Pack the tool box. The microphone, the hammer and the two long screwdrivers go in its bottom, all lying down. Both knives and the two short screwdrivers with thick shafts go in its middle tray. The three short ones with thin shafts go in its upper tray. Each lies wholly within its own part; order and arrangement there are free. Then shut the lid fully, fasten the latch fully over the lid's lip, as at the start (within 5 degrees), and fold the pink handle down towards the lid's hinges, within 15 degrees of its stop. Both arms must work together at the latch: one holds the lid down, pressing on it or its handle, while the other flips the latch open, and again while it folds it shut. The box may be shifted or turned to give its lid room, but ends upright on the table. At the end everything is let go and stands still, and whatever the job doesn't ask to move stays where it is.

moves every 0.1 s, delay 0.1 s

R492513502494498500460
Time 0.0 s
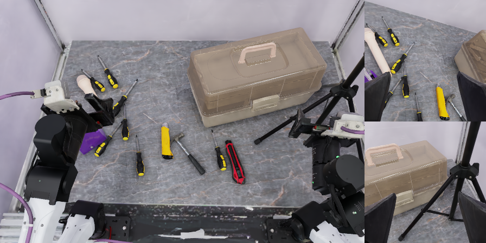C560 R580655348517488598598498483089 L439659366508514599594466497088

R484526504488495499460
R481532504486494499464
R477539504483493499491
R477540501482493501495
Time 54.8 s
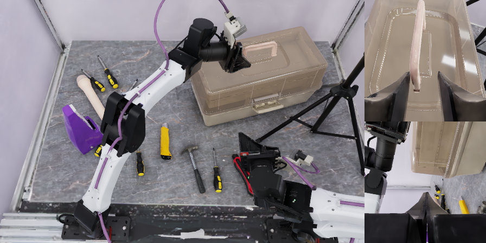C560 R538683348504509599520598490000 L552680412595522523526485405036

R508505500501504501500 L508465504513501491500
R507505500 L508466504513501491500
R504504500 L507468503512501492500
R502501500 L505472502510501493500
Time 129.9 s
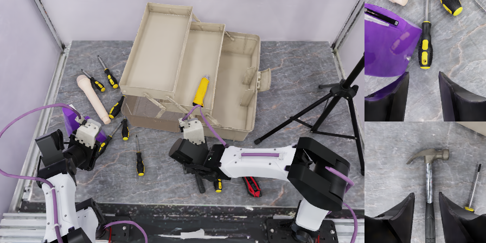C560 R500724347482576563596500528036 L423721356527564572588513455038

R502525504498499498500
R503526504498499498500
R503525504498500498500
R503522504498500498500
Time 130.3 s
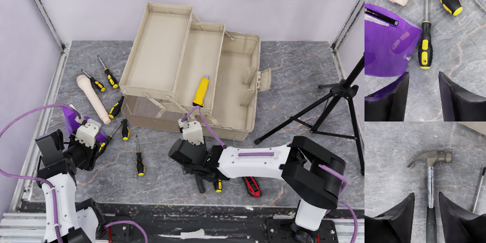C560 R500727348481575563596500528036 L423721356527564572588513455038

R503519503498500498500
R503516502498499498500
R504515501498499498500
R504515501497499498500
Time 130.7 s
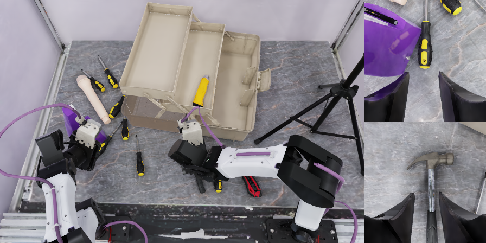C560 R500728349481575563596500528036 L424721356528564572589512455038

R505515501497500498500
R505514500497500498500
R503510499
R500504499
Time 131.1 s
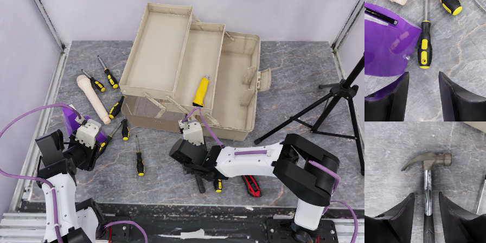C560 R501732349483577562596499528036 L424721356528564572589512455038

hold
hold
hold
hold
R500500500500500500464
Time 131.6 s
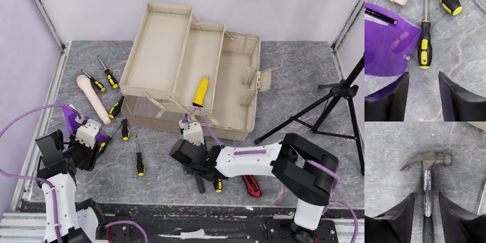C560 R501732349482577561596500528036 L424721356528564572589512455038

R500500500500500500464
R500500500500500500476
R500500500500500500493
R500500500500500499492
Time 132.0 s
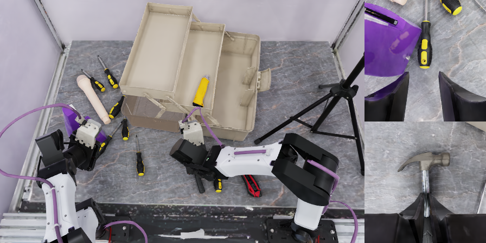C560 R501732349482577561596500528008 L424721356528564572589512455038

R501500500500500499492
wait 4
R503482493
R505464487
R506447481500503498492
R504431478500506499492
R498421482502510500492
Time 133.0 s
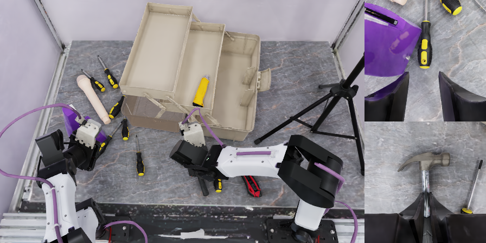C560 R503728345486580558596496529008 L424721356528564572589512455038

R501422486503515499492
R510424490502517496492
R519426493501517494492
R524426502500516493492
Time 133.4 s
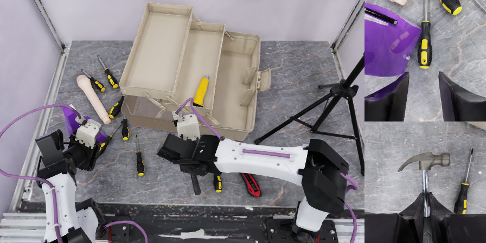C560 R498706341490580559598497521008 L424721356528564572589512455038

R528430509498514493492
R534437518495511494492
R540441526493510495492
R546448532491507499492
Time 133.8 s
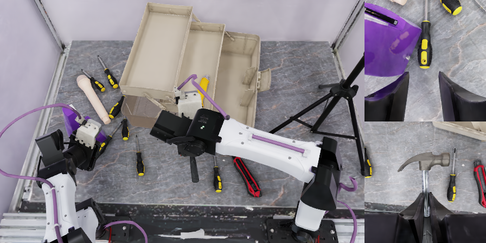C560 R501685345497581558600497509008 L424721356528564572589512455038

R546454533489503501492
R544468528490499503492
R539476525491497505492
R532484521493495506492
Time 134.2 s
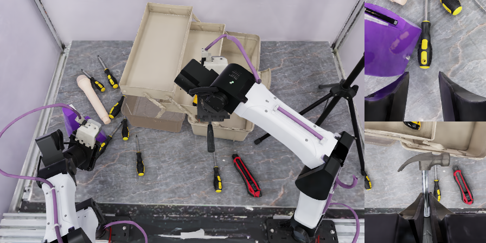C560 R515672359500585552600500499008 L424721356528564572589512455038

R527486521496495509492
R525486524500495512492
R523487526503497513492
R521491529507497515492
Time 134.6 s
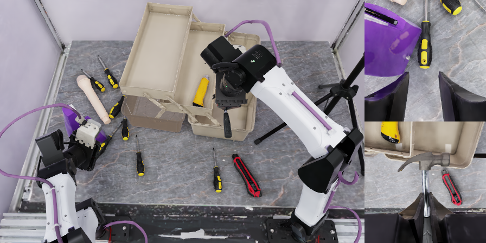C560 R526674367498590544600503498008 L424721356528564572589512455038

R519493531510498515492
R516494532513499516492
R512493536516499516492
R509492541519499517492
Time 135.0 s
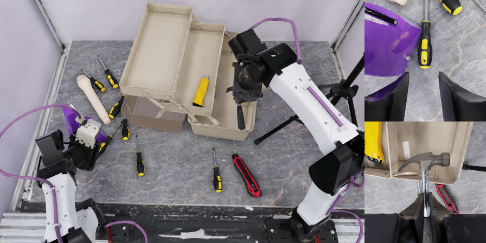C560 R536679376492589544599511494008 L424721356527564572589512455038

R507491543521499516492
R504487547523499515492
R503483551525499514492
R502479553527499514492
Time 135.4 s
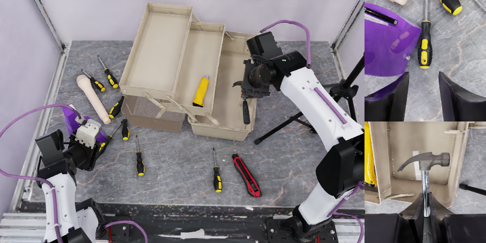C560 R543686385487585552598520492008 L423721356527564572589512455038

R501477555527500512492
R499477556526500511492
R498475557525501509492
R497485558521503507492
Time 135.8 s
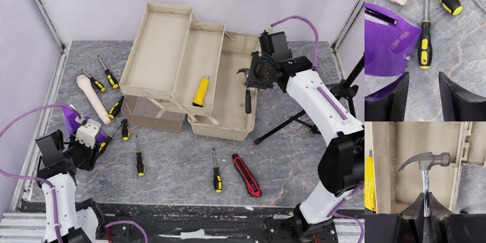C560 R547687398483574565596528493008 L423721356527564572589512455038

R496497555516504505492
R495501551513505504492
R494503546510508503492
R494501544508511502492
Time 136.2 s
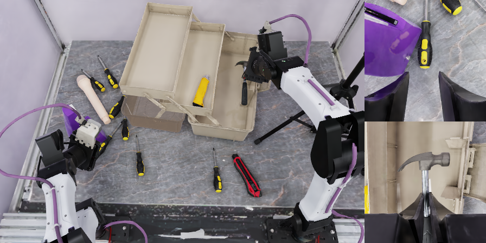C560 R547695410484571568595529491008 L423721356527564572589512455038

R493498541507513502492
R490503535506513501492
R487510528505512501492
R487502520506509501492
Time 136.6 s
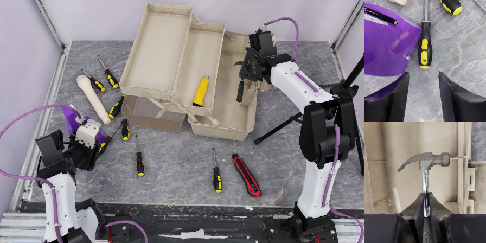C560 R547705418494574567595526481009 L423721356527564572589512455038

R486504518506507502492
R486511515504505503492
R484517514503503503492
R481519514504502503492
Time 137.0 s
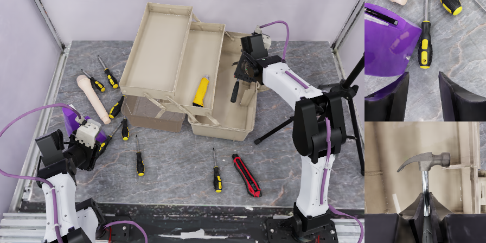C560 R546711422499574567594524476009 L423721356527564572589512455038

R479514516506502504492
R479509518508502504492
R480507519509502504492
R483505519509502504492
